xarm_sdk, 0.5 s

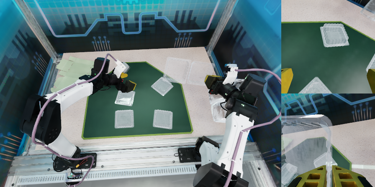R 272 -332 284, 90 33 -29, 23 -92 -32, 5. L 364 24 172, 33 -80 -51, -85 -49 21, 92. Camera -136 -6 824, 53 -3 -85, -6 -100 0
right.set_servo_cartesian([272.4, -332.5, 284.3, -132.1, -64.1, -30.9])
right.set_gripper_position(42)
left.set_servo_cartesian([363.7, 23.6, 171.6, 157.8, -56.8, -41.4])
left.set_gripper_position(839)

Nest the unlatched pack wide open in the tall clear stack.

right.set_servo_cartesian([167.5, -439.5, 263.4, -128.2, -28.1, -84.5])
right.set_gripper_position(0)
left.set_servo_cartesian([353.4, 67.3, 123.1, 185.5, -36.4, -103.6])
left.set_gripper_position(850)
